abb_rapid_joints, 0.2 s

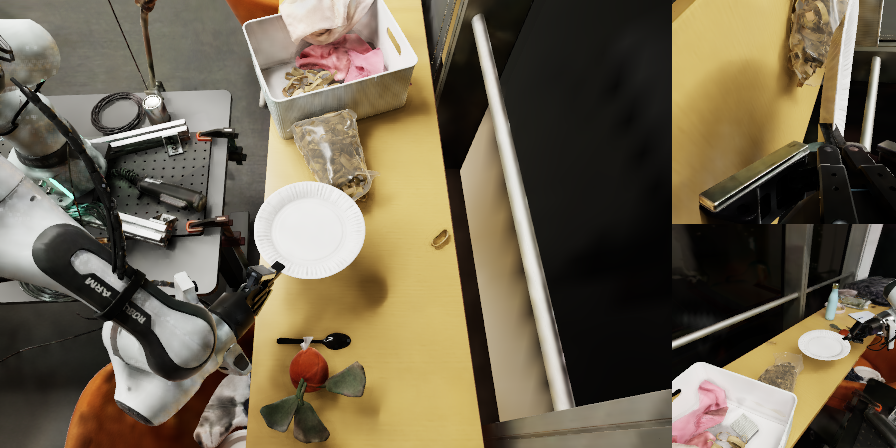R joints -68 43 18 -106 53 105 -54, 500 -271 141, 50 79 -36, 19 30 93, 2. Camera 618 -590 956, 0 46 -89, 100 0 0
MoveAbsJ [-67.6,42.7,18.0,-105.9,53.1,105.0,-53.7], vmax, fine, tool0;
g_MoveTo 1.7;

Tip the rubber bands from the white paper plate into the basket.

MoveAbsJ [-68.5,51.1,16.9,-99.4,53.5,104.9,-55.7], vmax, fine, tool0;
g_MoveTo 0.4;
